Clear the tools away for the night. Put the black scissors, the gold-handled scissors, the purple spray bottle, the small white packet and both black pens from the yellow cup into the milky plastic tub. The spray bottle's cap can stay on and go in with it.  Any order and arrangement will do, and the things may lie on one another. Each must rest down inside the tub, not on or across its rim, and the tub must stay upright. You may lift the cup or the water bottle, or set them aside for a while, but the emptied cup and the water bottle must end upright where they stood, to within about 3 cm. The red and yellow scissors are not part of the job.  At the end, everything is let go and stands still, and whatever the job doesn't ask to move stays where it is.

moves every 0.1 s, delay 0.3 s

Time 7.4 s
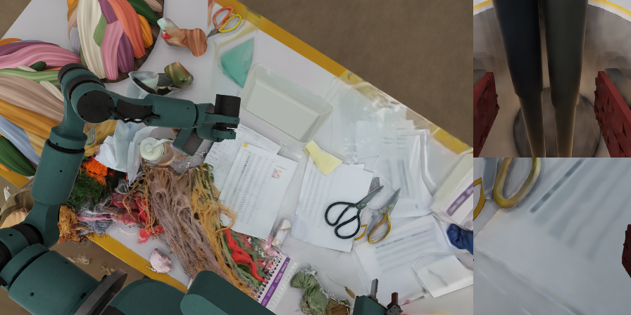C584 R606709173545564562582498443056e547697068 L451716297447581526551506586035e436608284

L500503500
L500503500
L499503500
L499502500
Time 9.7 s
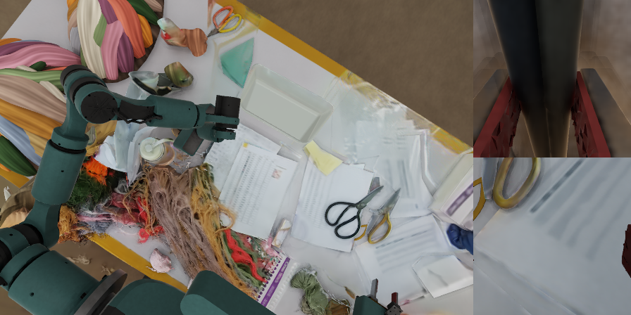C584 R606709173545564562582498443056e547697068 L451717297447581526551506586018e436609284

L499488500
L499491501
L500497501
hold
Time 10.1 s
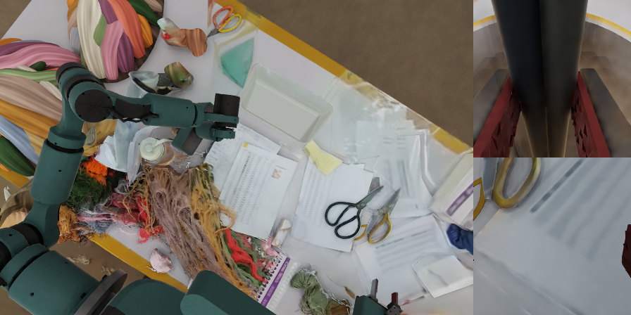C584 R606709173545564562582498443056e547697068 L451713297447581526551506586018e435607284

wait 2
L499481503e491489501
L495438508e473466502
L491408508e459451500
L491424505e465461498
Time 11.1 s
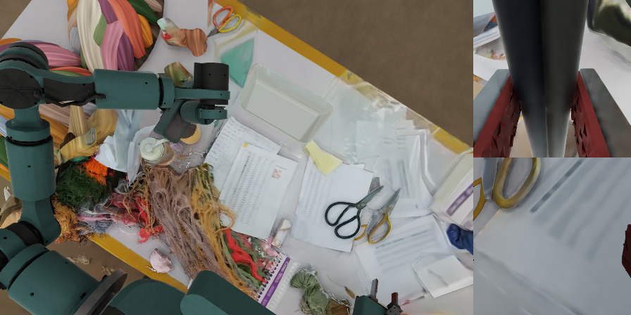C584 R606709173545564562582498443056e547697068 L447680300447581526551505586018e421590284

hold
L503503499499499498500e500501500
L514511497496495495500e505505501
L529519495494489490500e511510501
L545525495493485485500e515514500
L559528499492482481500e518518500
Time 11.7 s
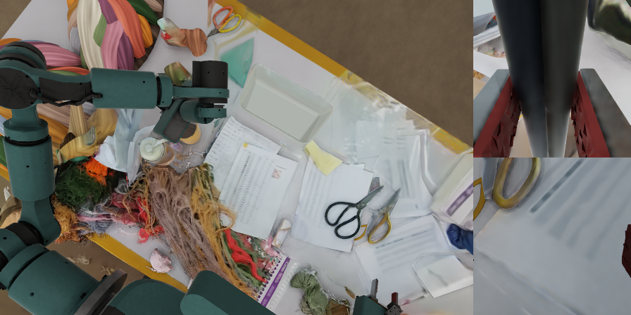C584 R606709173545564562582498443056e547697068 L450682300449583522548506588018e422590284

L570526505493480478500e520522500
L578521513495479476500e521523499
L582514521497480474500e520523498
L580505528499482474500e518523497
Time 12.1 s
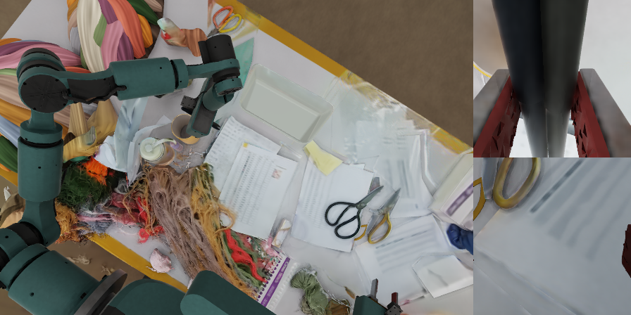C584 R606709173545564562582498443056e547697068 L475693300473596502524505597018e428597284

L572497531501484476500e516521497
L560492529502487479500e513518497
L544491522502490484500e510514497
L525494513501494491500e506509498
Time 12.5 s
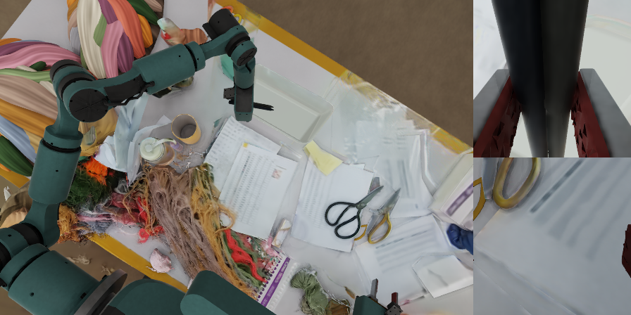C584 R606709173545564562582498443056e547697068 L513695313516599498496502600018e436607283

L509498505500498497500e504505498
hold
hold
hold
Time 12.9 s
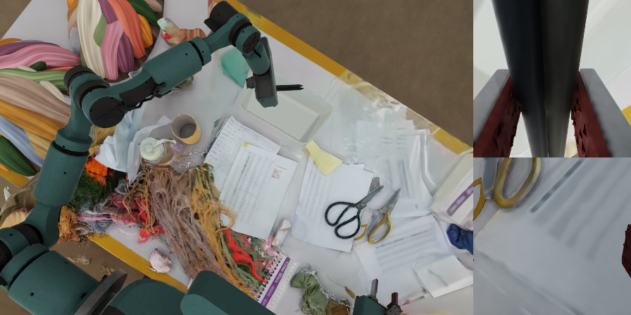C584 R606709173545564562582498443056e547697068 L522693318528596502488502599018e439611282

hold
L501525500e506514499
L503577499499500500500e516544496
L500613496e522567490
L496592492500500501500e516556489
L497541493e506524494
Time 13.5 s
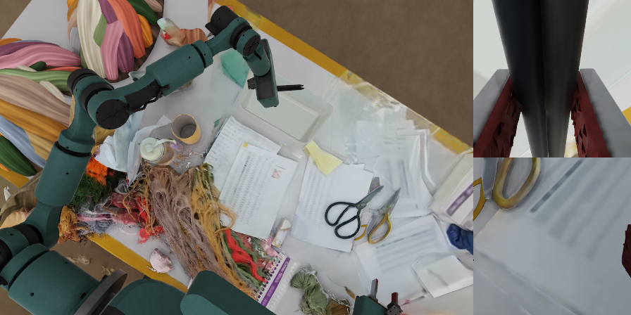C584 R606709173545564562582498443056e547697068 L524707320529596502488501599018e441618281

L501507499
hold
hold
hold
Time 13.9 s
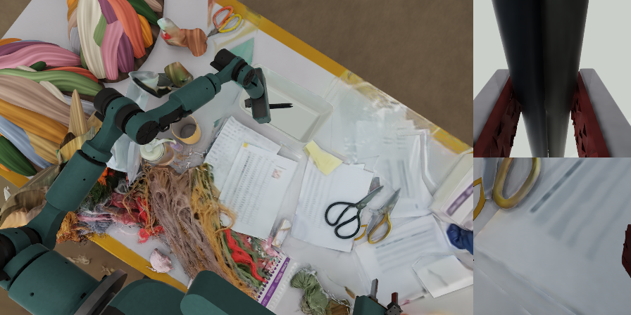C584 R606709173545564562582498443056e547697068 L522731317527596501488502599018e446633279

hold
L499500500500500500520
L500500500500500500520
L500499501500500500508
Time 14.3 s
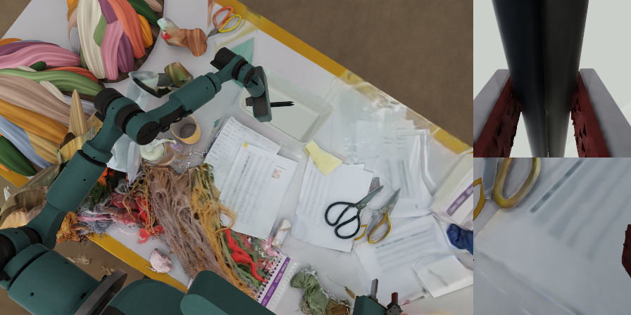C584 R606709173545564562582498443056e547697068 L523731317527596502488502599017e446633279

hold
hold
hold
hold
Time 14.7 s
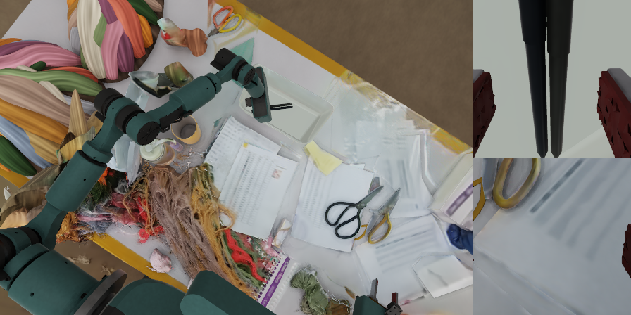C584 R606709173545564562582498443056e547697068 L522731317527596501489502599037e446633279

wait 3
L502486501e499492502
L505450502499500500500e495471505
L505410503e489450507
L501390503e484440506
L497397501e483445501
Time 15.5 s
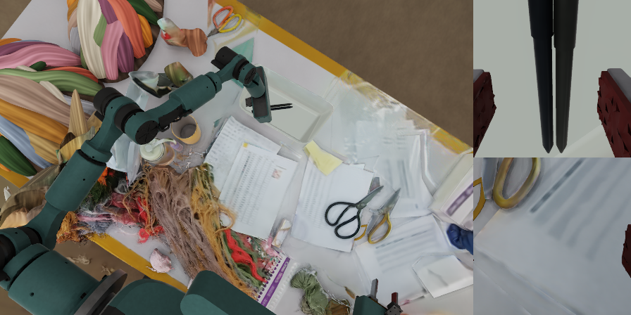C584 R606709173545564562582498443056e547697068 L523723316526596500489503599037e444626279

L496431499e488464499
L498473500e494485500
L499496500
hold
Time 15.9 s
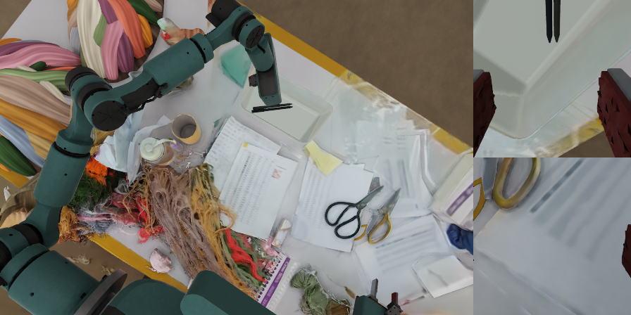C584 R606709173545564562582498443056e547697068 L523681317528596501489502599037e440608281

hold
hold
hold
L495508493500501504500e502499498
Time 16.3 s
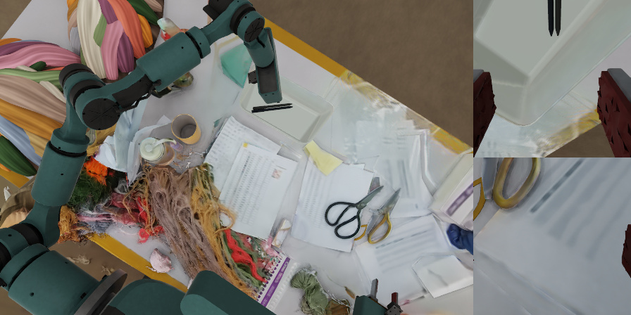C584 R606709173545564562582498443056e547697068 L523681317527596501489502599037e440606280

L482528474499505513500e508503494
L463550453498510524500e515508490
L442561439498513534500e522513485
L424558435500516541500e526516480
L413544441504519544500e528518476
L412525454508521544500e527519474
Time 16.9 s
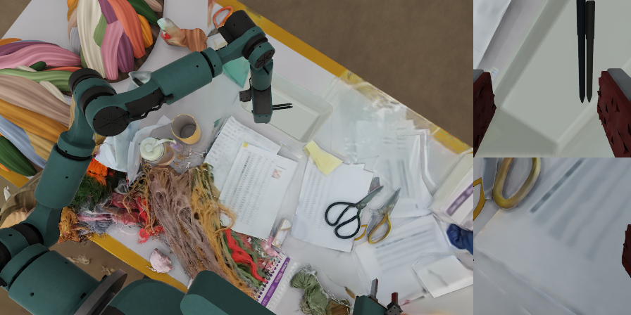C584 R606709173545564562582498443056e547697068 L506699299493600497501503600037e445609276

L421507470512522541500e525520473
L438493482514522536500e522519473
L456485491513520529500e518516476
L473485495510516520500e512511482
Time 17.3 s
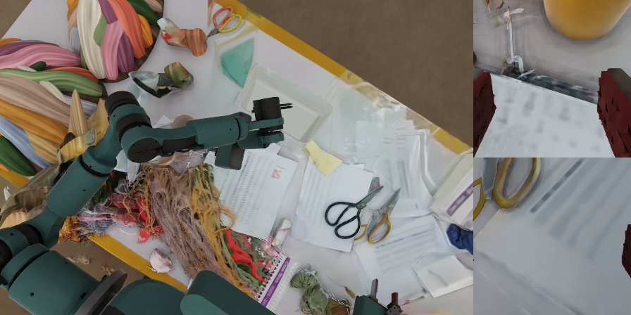C584 R606709173545564562582498443056e547697068 L469712279435573519529501596037e456616266

L487490498507510511500e507506489
L496497499503504504500e503502496
hold
hold
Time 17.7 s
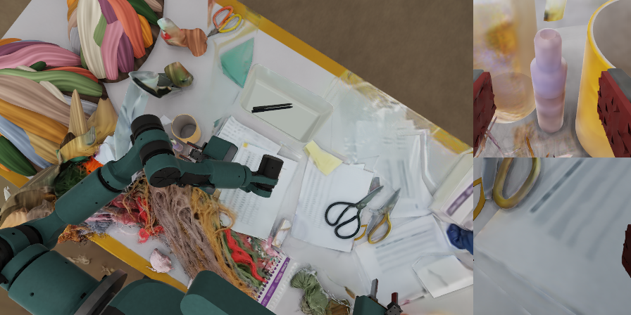C584 R606709173545564562582498443056e547697068 L456706276423544546551500586037e462621258

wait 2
L498517503e500512501
L493547507e501536499
L490552506e501539498
L493526501e500519499
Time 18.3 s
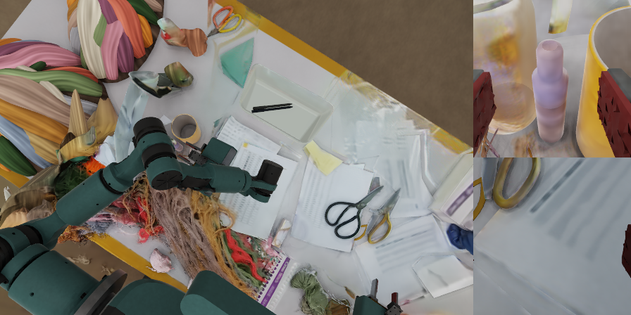C584 R606709173545564562582498443056e547697068 L455709276423544546552500586037e462625257

L498505499
hold
hold
hold
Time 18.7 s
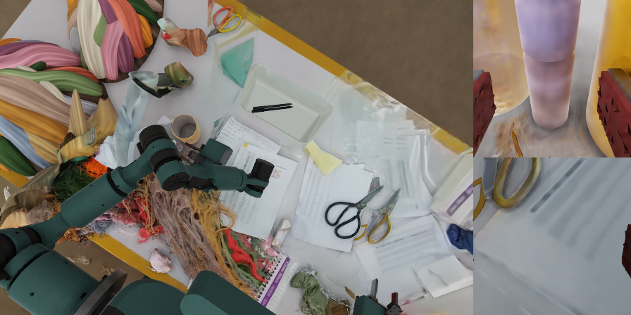C584 R606709173545564562582498443056e547697068 L452722278423544546551500586037e462635257

L497502502500500500495
L494504504500500500495
L494503504
L495503503
L495503503
L495502503
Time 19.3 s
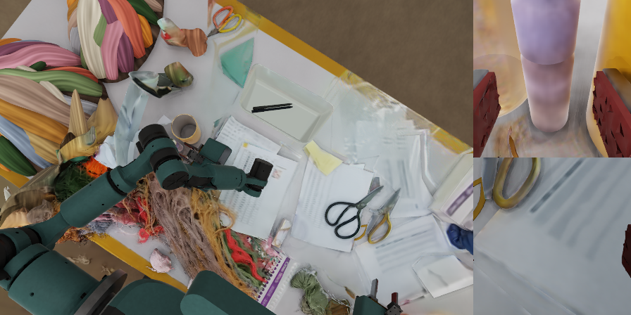C584 R606709173545564562582498443056e547697068 L451723279423544546552500586034e462635258

L496501502
L497502502
L497502502
L497502502
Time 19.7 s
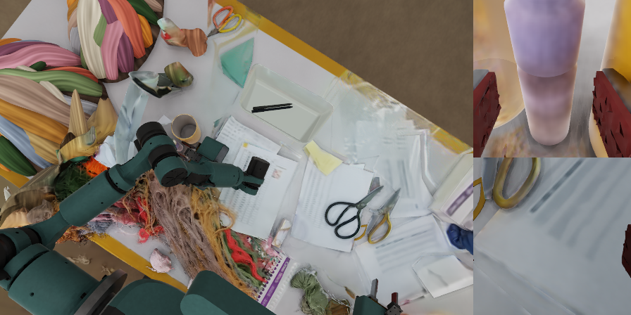C584 R606709173545564562582498443056e547697068 L449724280423544546552500586033e461635259

L497502502
L497501502
L498501502
L498501501
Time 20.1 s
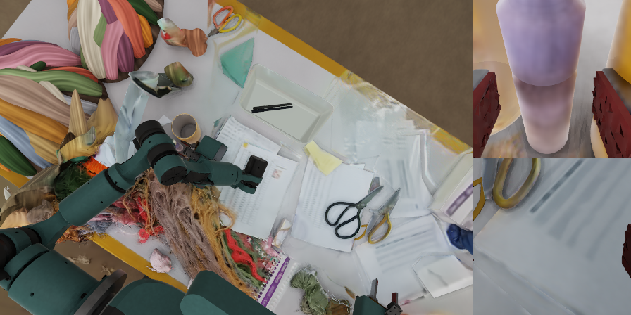C584 R606709173545564562582498443056e547697068 L448725281423544546552500586033e461635260

L498501501
L498501501
L498501501
L498501502
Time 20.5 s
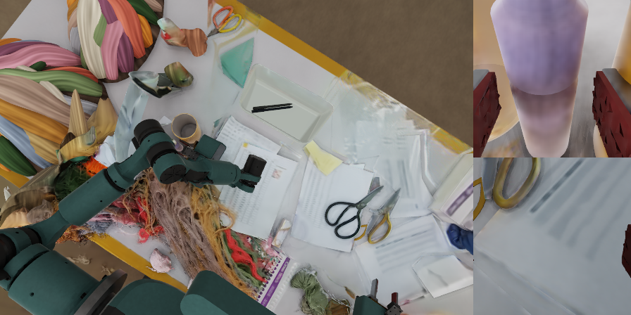C584 R606709173545564562582498443056e547697068 L447725281423544546552500586033e460635260

L498501502
L498501501
L497502501
L498502501
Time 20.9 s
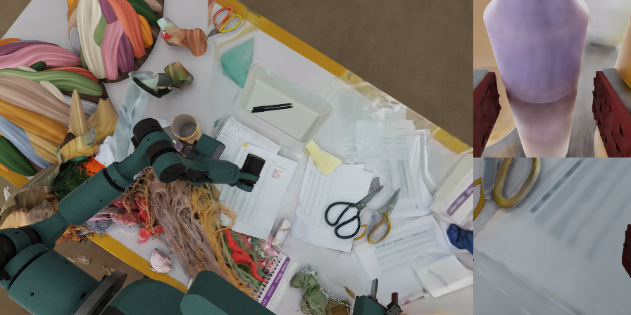C584 R606709173545564562582498443056e547697068 L446725282423544546552500586033e460635261

L499500501
hold
hold
hold
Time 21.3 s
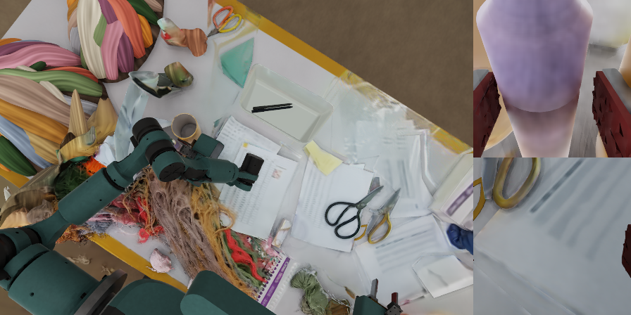C584 R606709173545564562582498443056e547697068 L445726282423544547552500586033e460635261

hold
L500500500500500500467
L500500500500500500467
L500500500500500500476
L500500500500500500477
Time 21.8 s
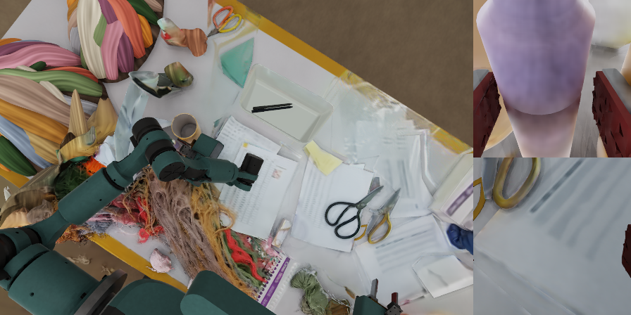C584 R606709173545564562582498443056e547697068 L445726282423544547552500586025e460635261

L500500500500500500477
L504499497
L508498495
L509498495
L507499495
L506499496
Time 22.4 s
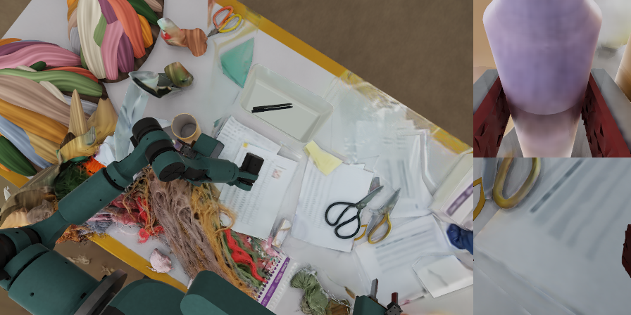C584 R606709173545564562582498443056e547697068 L446725282423544547551499586025e460635261

L507499496
L506499496
L505500496
L505500497
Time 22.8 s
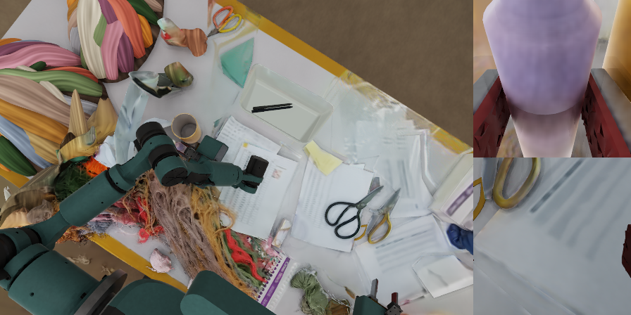C584 R606709173545564562582498443056e547697068 L449725280423544547551499586025e461636258

L504500497
L503499497
L506496496
L509493495
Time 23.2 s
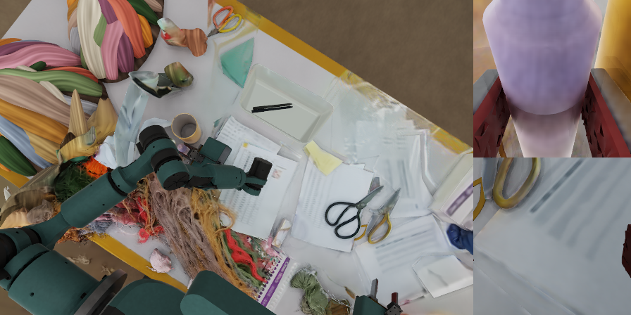C584 R606709173545564562582498443056e547697068 L452725279423544547551499586025e462637257

L509492495
L505495497
hold
hold
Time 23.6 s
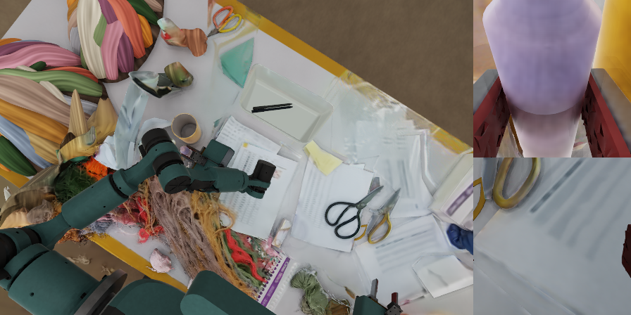C584 R606709173545564562582498443056e547697068 L454723276423543546551500586025e463637255

hold
L504492501498499498490e498491505
L516471502495497493490e493469515
L530445501492496487490e487445522
L538424500490497483490e479429523
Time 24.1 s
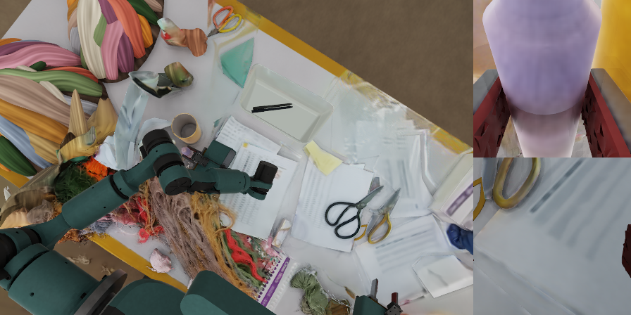C584 R606709173545564562582498443056e547697068 L456721276423545545551501586025e462631257

L537415496491501482490e473427517
L529421493493503483490e472436510
L517448494496503489490e480459504
L506479498499501496490e492484501
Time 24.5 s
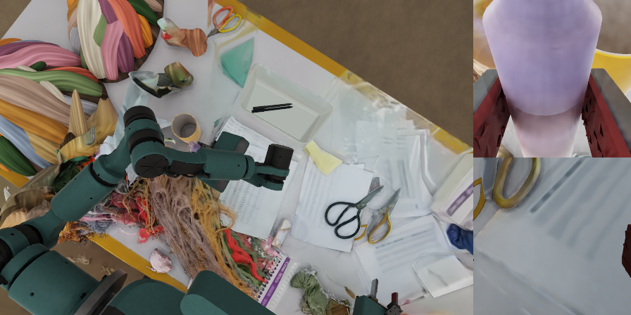C584 R606709173545564562582498443056e547697068 L470692275435567535549502587025e456611263

L500496500
hold
hold
hold
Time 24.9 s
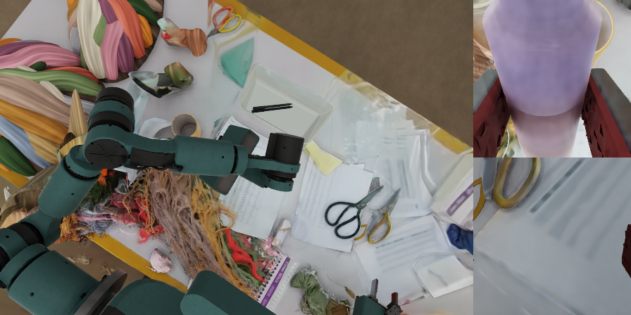C584 R606709173545564562582498443056e547697068 L475678274443575534551500586025e450597265

L503504499498499498490e499501501
L509514496494496494490e498504504
L519526492490492489490e498508508
L531535490486488484490e497513511
L543539491484484479490e496516514
L554538496484480475490e494519516
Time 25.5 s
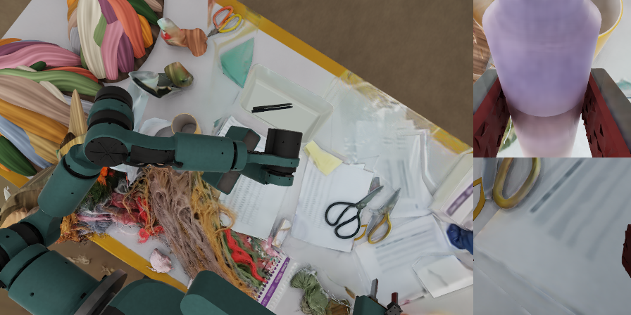C584 R606709173545564562582498443056e547697068 L481686271450584520544504590025e449600268

L564533505485477473490e493521517
L570526519488474471490e492523516
L570519534491472470490e491523516
L565511549494472472490e491523515
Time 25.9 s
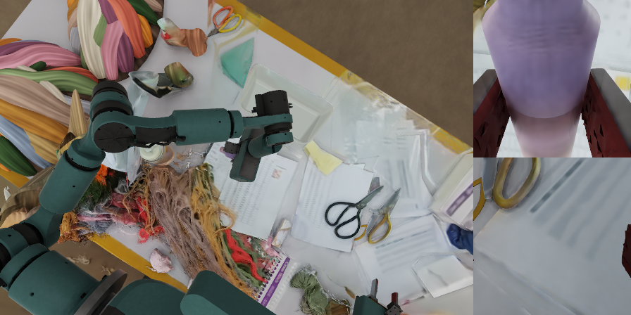C584 R606709173545564562582498443056e547697068 L503700270480598492521513597025e447606273

L556505559497473475490e492523512
L544500562500475478490e491520511
L529498558501479482490e492516509
L518497547501485487490e494512506
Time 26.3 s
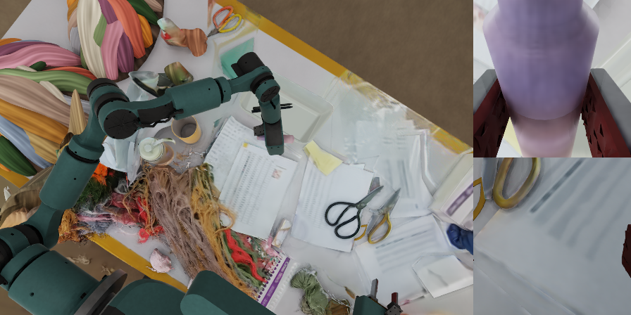C584 R606709173545564562582498443056e547697068 L532705290529594484487520597025e443616279

L509498528501491493490e497508503
L502500510500496498490e499503501
hold
hold
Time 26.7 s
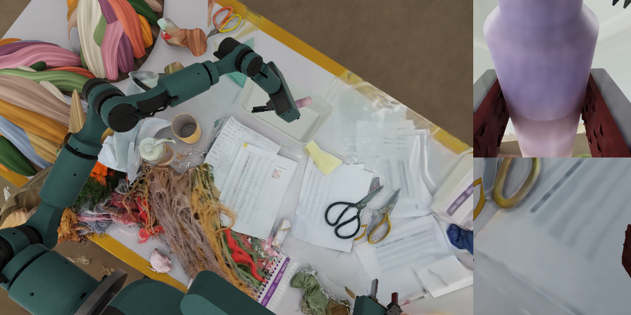C584 R606709173545564562582498443056e547697068 L540704311550586496468522592025e441621283

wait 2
L500507501e502504499
L499525502e507516496
L499544502499499501490e511529492
L499553501e515538487
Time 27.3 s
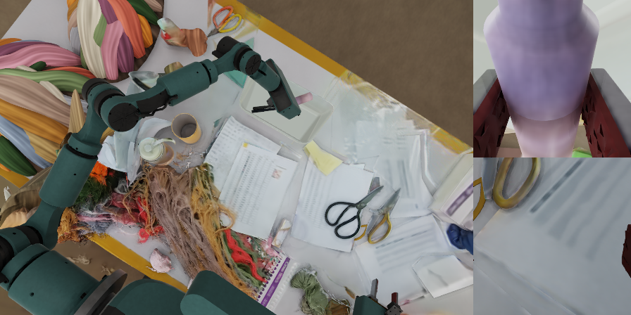C584 R606709173545564562582498443056e547697068 L540705311550586496467523591025e441624282

L500553497e513539486
L500544494500501500490e509534487
L501526495e505520492
L501510497e501507497
